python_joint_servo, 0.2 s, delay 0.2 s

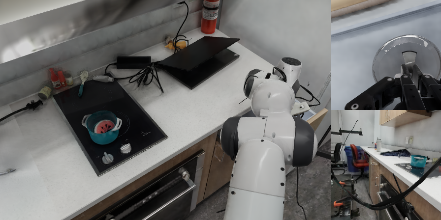R joints -47 60 -18 -66 16 121 -50, 389 -644 111, -5 2 -100, 26 96 0, 12. Camera 5 185 1077, 55 -39 -74, -57 -82 0
arm.servo_j([-0.818, 1.045, -0.315, -1.146, 0.277, 2.116, -0.865])
arm.gripper.move(0.012)

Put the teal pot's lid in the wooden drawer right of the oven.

arm.servo_j([-0.857, 1.125, -0.277, -1.098, 0.313, 2.186, -0.902])
arm.gripper.move(0.000)
